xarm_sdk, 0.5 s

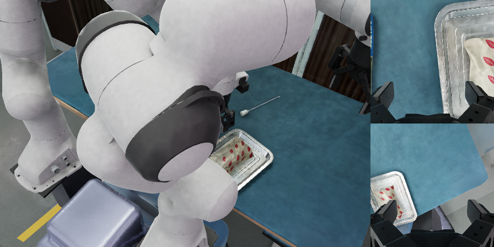R 338 -469 399, 0 -1 -100, -49 -87 0, 85. L 343 -143 105, -1 0 -100, -34 -94 0, 85. Camera -306 -473 909, 55 38 -75, 57 -82 0
right.set_servo_cartesian([337.5, -468.8, 398.9, 179.7, -0.1, -29.5])
right.set_gripper_position(847)
left.set_servo_cartesian([342.9, -142.8, 105.3, 179.9, 0.3, -19.9])
left.set_gripper_position(849)

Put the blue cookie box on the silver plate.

right.set_servo_cartesian([337.6, -468.8, 399.0, 179.7, -0.1, -29.5])
left.set_servo_cartesian([367.7, -74.2, 103.5, 179.9, -0.1, -25.3])
